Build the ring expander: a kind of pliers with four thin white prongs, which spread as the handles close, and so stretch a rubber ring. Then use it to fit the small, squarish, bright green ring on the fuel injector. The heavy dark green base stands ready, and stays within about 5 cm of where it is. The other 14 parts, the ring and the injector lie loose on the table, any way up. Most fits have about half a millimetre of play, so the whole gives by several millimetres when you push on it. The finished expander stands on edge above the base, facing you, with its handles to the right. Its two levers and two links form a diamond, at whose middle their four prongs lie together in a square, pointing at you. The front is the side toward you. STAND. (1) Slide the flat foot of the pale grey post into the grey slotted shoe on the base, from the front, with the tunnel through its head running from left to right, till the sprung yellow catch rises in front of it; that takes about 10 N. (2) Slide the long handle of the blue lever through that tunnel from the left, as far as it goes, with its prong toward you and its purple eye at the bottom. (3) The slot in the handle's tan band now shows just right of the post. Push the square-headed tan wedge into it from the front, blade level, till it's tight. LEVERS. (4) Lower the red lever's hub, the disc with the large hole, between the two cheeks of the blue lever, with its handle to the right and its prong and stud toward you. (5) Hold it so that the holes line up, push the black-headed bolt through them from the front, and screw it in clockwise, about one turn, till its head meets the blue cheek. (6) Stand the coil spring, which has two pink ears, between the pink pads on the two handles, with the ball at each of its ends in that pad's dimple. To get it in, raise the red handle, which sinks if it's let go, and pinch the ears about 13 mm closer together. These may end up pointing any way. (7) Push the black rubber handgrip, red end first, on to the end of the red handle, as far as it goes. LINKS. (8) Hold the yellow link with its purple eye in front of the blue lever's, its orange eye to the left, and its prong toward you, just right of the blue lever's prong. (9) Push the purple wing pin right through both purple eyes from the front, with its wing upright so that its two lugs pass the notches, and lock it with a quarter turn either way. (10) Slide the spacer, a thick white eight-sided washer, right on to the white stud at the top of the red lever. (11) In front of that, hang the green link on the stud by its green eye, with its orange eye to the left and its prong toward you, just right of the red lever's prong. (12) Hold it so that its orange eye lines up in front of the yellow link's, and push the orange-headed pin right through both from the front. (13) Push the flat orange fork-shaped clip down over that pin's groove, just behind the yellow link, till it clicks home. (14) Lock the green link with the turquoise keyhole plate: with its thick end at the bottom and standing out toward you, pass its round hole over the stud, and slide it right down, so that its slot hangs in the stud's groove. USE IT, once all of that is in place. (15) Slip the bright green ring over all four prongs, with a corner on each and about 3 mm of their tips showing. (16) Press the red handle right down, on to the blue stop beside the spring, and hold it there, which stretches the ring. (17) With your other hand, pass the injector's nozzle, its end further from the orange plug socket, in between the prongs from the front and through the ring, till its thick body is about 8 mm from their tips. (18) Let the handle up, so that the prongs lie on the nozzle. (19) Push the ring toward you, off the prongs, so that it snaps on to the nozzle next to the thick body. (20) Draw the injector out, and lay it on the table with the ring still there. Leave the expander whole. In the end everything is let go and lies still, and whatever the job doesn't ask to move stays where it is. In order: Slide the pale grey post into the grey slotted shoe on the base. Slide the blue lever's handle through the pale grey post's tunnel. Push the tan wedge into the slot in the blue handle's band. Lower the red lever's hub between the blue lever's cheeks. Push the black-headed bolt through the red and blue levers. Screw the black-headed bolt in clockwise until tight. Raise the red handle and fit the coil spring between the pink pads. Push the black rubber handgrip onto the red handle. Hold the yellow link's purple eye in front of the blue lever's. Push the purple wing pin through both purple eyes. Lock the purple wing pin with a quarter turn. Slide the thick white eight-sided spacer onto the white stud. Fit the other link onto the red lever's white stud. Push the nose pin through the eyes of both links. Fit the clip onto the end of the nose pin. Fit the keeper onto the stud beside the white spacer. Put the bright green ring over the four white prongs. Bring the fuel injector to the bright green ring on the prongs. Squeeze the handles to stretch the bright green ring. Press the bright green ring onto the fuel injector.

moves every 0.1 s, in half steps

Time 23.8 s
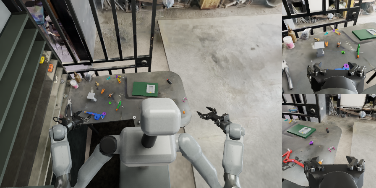C560 R618780375466558574591501541090e616743231 L395782368529561574594497466090e400747231

L496506507502498500500e499510504
L483520524506494499500e497534513
L471538550507488496500e493564530
L468552573509484496500e489584548
L474562592511486495500e490594562
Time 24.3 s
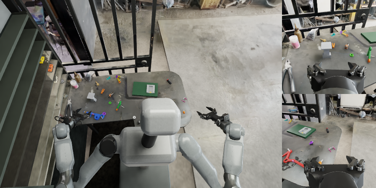C560 R618780375466558574591501541090e616743231 L389791380523556580597497474090e399759238

L483564603512488497500e489596575
L493558609510490500500e488586581
L503546602508492500500e490568578
L507530583505496503500e491548566
L504518552e494528543
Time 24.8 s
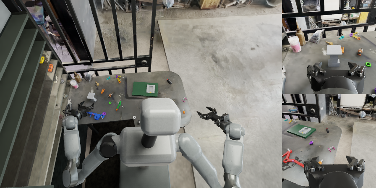C560 R618780375466558574591501541090e616743231 L388803403516550585598500481090e396777255

L501506522e498512519
L497502505
hold
hold
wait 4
L502506508502498500460
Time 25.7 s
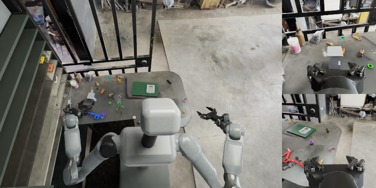C560 R618780375466558574591501541090e616743231 L388803405516550585598500482084e395778258

L504510518502496500460
L507514521500498500470e479482509
L507514523500498502489e471470509
L505514513
L507516513
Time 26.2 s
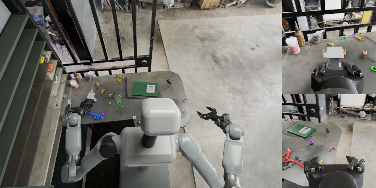C560 R618780375466558574591501541090e616743231 L389806410513550586599501484049e392775260

L504512518e478476509
L504508516e473468506
L502514510
L503514512
L503506512e481474507
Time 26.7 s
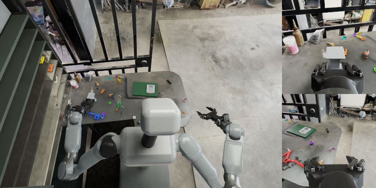C560 R618780375466558574591501541090e616743231 L390808414513550586599501484049e388771262

L502500508e478466503
L502508500
L501508498
hold
L500502500500498500460
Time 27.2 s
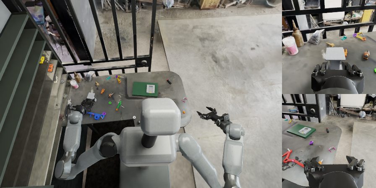C560 R618780375466558574591501541090e616743231 L389809415513550586599502484044e386768263

L502500500500498500460
L504500499500500500463e496490499
L502500500500500500469e496490499
L502500500500500500469
L502500500500500500469
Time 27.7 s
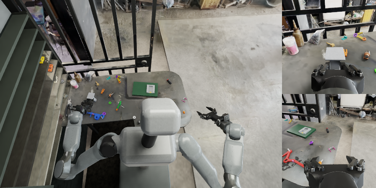C560 R618780375466558574591501541090e616743231 L390809415513550586599502485032e385767263

L500476500
L500452500
L501450504
L501464506e480460501
L500486502e481462498
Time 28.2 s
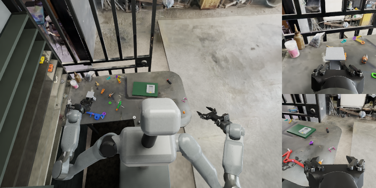C560 R618780375466558574591501541090e616743231 L390802414513550586599501485032e383763262

L499494502
L500494502
L501492504
L501494504
L499494504
L499494502
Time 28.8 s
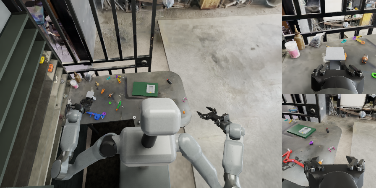C560 R618780375466558574591501541090e616743231 L390802414513550586599501485032e382762263

hold
hold
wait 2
L503496503500502502490e499498502
L507484511504506509490e494492508
L513468522508512519490e487482513
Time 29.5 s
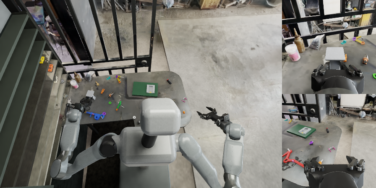C560 R618780375466558574591501541090e616743231 L390800416513549586598507482032e381760264

L526452531513520528490e478472522
L537440536517528537490e474462529
L555432541518536543490e471454535
L575430540520542549490e469448544
L597430537523550554490e469442550
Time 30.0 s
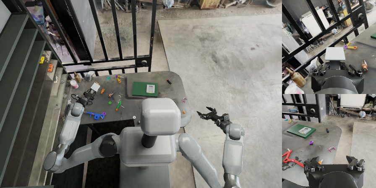C560 R618780375466558574591501541090e616743231 L404783426523540588578547458032e374749273

L619440528521558557490e470438558
L633452516520562561490e474434566
L644466501521566563490e480432571
L653486485519572565490e485432575
L647508468515574566490e490432578
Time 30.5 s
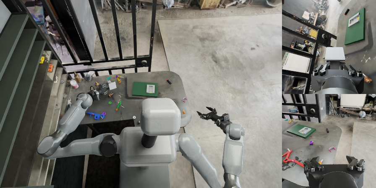C560 R618780375466558574591501541090e616743231 L437774428548544576513582444032e369733289

L633524454514574567490e496436581
L619538446514574567490e505438581
L597548440513572565490e510438580
L577552441513568563490e514444579
L553556445512564561490e520450575
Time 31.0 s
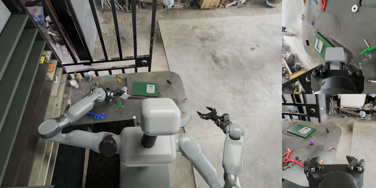C560 R618780375466558574591501541090e616743231 L466786412553573543427565479032e371716312

L538550450511560557490e523456571
L523544460510554553490e523462564
L514534472511548547490e524470558
L508526482511540538490e524476548
L503520487509530531490e519480537
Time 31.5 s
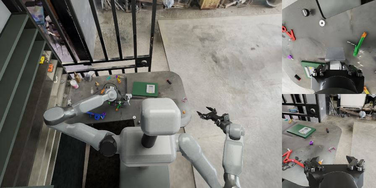C560 R618780375466558574591501541090e616743231 L471796404533589531406527523032e376707326

L500514492507522521490e515486527
L500506498505512511490e508492515
Le504498507
hold
L499500504
L499500504
L497498505
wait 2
L508504500501512504490
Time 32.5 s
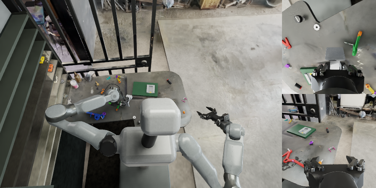C560 R618780375466558574591501541090e616743231 L471797403529591531407519532032e379705330

L520508497502524508490
L526512496500528508490
L526512496500530508490e526468531
L520510497501524506490e526462525
L514510499502522508490
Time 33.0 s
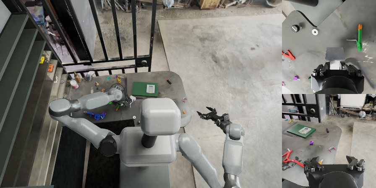C560 R618780375466558574591501541090e616743231 L477799402530592525416513553032e383700336

L516514500502526508490
L518514498501522506490
L516514498501522504490e534458523
L518514498501524504490e541448525
L507514503502522508490
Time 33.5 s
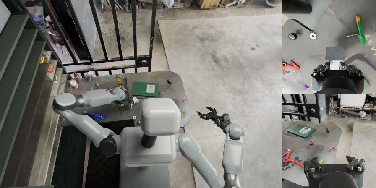C560 R618780375466558574591501541090e616743231 L483803401530593520431507572032e391692343

L504510501501512504490
L506512499500512502490e532466515
L508514498500516502490e543454517
L502512501501516506490
L503512503501514504490
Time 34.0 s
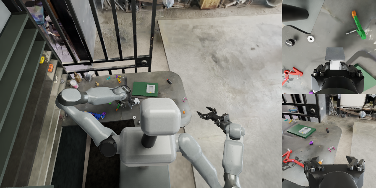C560 R618780375466558574591501541090e616743231 L485806401530594517442504581032e398686347

L504510501500512502490e534472515
L504512499500510502490e540466513
L499508502501510504490
L499508502500508502490
L501508504500508502490
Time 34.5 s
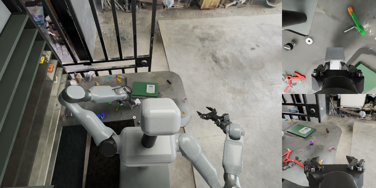C560 R618780375466558574591501541090e616743231 L486808401530594514450503587032e404682349

L502510500499510502490e529480512
L502510500500510502490e533478511
L499508502503508503490
L499508502500506502490
L502508501500508500490
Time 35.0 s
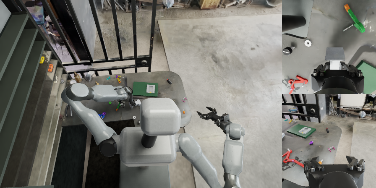C560 R618780375466558574591501541090e616743231 L487810400530594513458502591032e409679352

L500510502500508502490
L500510500499508502490e519494510
L502510500498508500490e518494508
L499506502500506502490
L496504501
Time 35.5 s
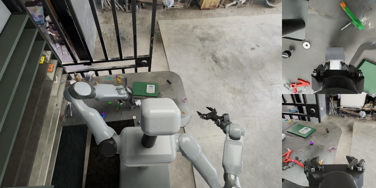C560 R618780375466558574591501541090e616743231 L488812400530595511464501593032e411679354

hold
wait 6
L500510502501500498490
L501518504
L497522503
L497518505
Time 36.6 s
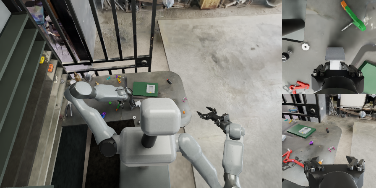C560 R618780375466558574591501541090e616743231 L488815400531594511464501593032e411681355

L499510504
L499504502
hold
hold
L499500502502500500518
L499500502502500500518
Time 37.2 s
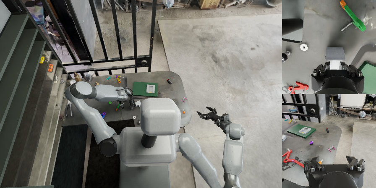C560 R618780375466558574591501541090e616743231 L488816401531594511464501593039e411681356

L500500500500500500515
hold
hold
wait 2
L493480497
L486458495
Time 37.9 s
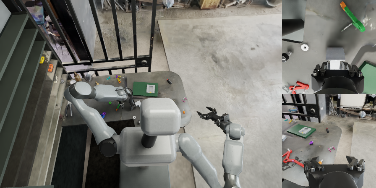C560 R618780375466558574591501541090e616743231 L487814400531594511464501593048e411680354

L483446496
L482446494
L491468496
L498490500
hold
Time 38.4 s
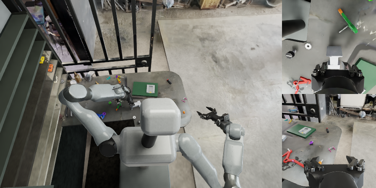C560 R618780375466558574591501541090e616743231 L485805400531594512464500593048e407676347

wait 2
L505482519502506489500
L511462538503512479500
L511446565506512472500
L513440573507512468500
L512440579509512467500
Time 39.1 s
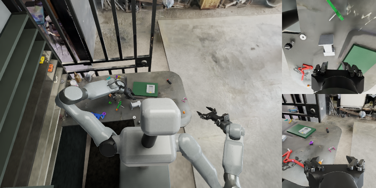C560 R618780375466558574591501541090e616743231 L489794410553584509477505597048e401680346

L514440577511514467500
L516438576511512467500
L513440575511510469500
L510452561511508475500
L506464550508506480500
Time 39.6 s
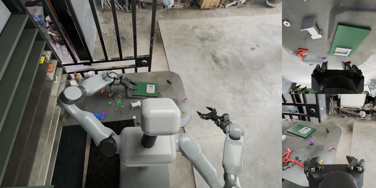C560 R618780375466558574591501541090e616743231 L493780426575566508489501599048e398689349

L502480528504504489500
L497494513
L500496502
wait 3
R499500502e505498503
R498500509500494498500e515492511
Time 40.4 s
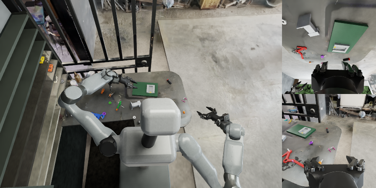C560 R618780375466558574591501542090e618743232 L493779428577564508490500600048e398690350

R492500520499488496500e533484525
R491500533499484494500e548478540
R483500543498478492500e560472556
R475502553498472490500e570466572
R464504564498468490500e576462589
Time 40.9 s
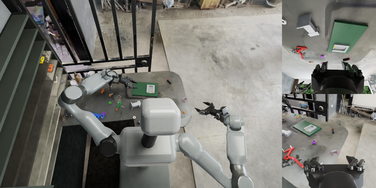C560 R614780385457561566582496557090e630737245 L493778428577564508490500600048e398690350

R451508571498464490500e578462605
R435514575496460493500e576464622
R420520578496456493500e570468640
R401526579497454495500e559472655
R384534576497452497500e547482664
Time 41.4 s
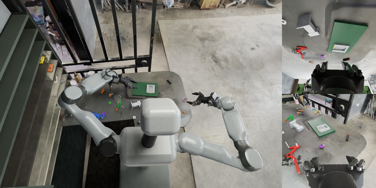C560 R598783401442565549560493580090e646729272 L493778428577564508490500600048e398690350

R368542570496450499500e530492674
R352546561496450501500e513502680
R339550548495450505500e494514678
R329552534496450507500e477526676
R322554521496452509500e462536669
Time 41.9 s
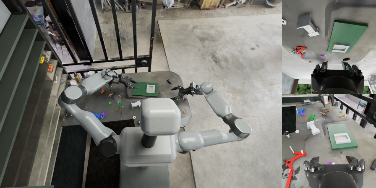C560 R563794415426565519521496598090e648731314 L493778428577564508490500600048e398690350

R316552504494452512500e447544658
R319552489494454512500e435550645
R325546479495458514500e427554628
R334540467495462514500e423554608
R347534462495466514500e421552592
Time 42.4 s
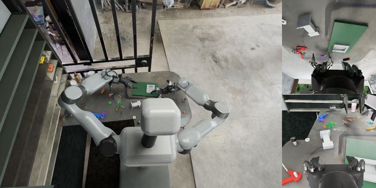C560 R517806411418555484481500598090e631743349 L493778428577564508490500600048e398690350

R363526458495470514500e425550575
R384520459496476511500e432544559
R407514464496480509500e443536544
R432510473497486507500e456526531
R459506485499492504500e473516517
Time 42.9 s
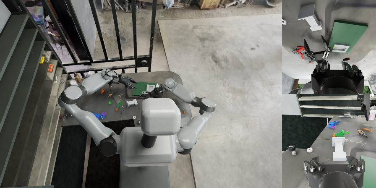C560 R493810402418548468464500593090e617752361 L493778428577564508490500600048e398690350

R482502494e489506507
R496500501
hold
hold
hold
